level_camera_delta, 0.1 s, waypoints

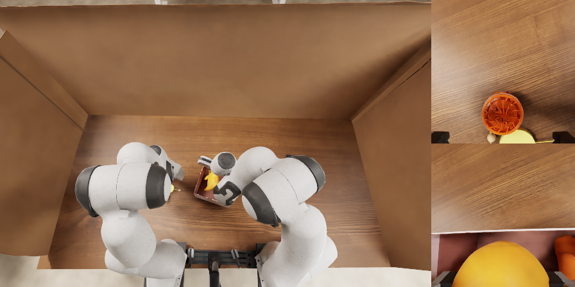R -9 1128 377, -15 97 21, 91 22 -34, 58. L -260 1139 357, 0 100 -1, 94 0 -35, 78. Camera 1223, -1 91 42, 100 1 0

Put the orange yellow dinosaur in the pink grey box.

R499508501501500500460 L500500500499500499501
